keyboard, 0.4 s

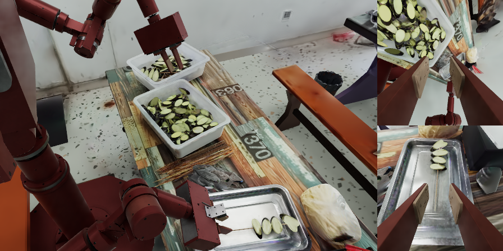R 86 663 309, 68 73 12, 17 0 -99, 27. L -44 464 725, 39 87 -31, 85 -46 -25, 26. Camera 751, 0 71 71, 100 1 0

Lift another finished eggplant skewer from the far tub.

R> a2 r19
